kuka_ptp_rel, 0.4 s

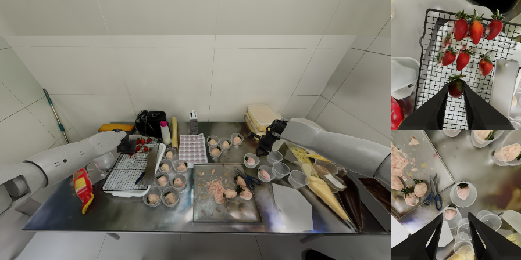R joints -73 -52 90 76 -28 -47 53, 675 -315 170, 9 15 -98, 86 -51 0, 51. L joints 68 57 -90 -69 115 43 -30, 709 479 126, 34 7 -94, 19 -98 0, 30. Torso joints -176. Base. Camera 151 61 780, 77 1 -64, 1 -100 0

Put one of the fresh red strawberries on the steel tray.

R: GRIP(52.1)
L: PTP_REL {A1 -0.12, A2 -0.03, A3 0.00, A4 -3.69, A5 2.15, A6 -1.04, A7 -3.93}
L: GRIP(29.3)
